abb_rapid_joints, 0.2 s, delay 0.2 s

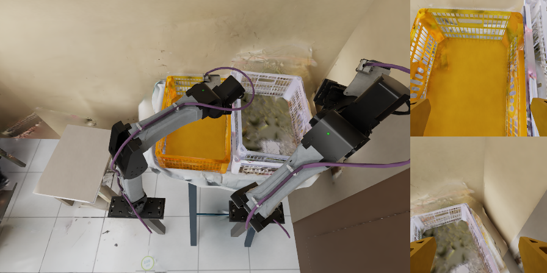R joints -53 65 114 -73 -26 -11, 194 -365 497, 85 -38 -37, -41 -91 0, 76. L joints -52 102 101 -63 -35 -47, 331 -34 254, 68 7 -73, 8 -100 -2, 92. Camera -192 -23 933, 49 0 -87, 3 -100 2
T_ROB_R: MoveAbsJ [-52.9,64.8,113.8,-73.2,-26.4,-11.5], vmax, fine, tool0;
T_ROB_R: g_MoveTo 76.1;
T_ROB_L: MoveAbsJ [-51.5,101.9,101.4,-62.8,-34.9,-47.2], vmax, fine, tool0;
T_ROB_L: g_MoveTo 92.5;

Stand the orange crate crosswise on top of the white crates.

T_ROB_R: MoveAbsJ [-46.2,57.5,102.5,-75.4,-32.3,-21.1], vmax, fine, tool0;
T_ROB_R: g_MoveTo 42.4;
T_ROB_L: MoveAbsJ [-35.5,82.6,85.4,-62.3,-25.9,-35.4], vmax, fine, tool0;
T_ROB_L: g_MoveTo 92.7;
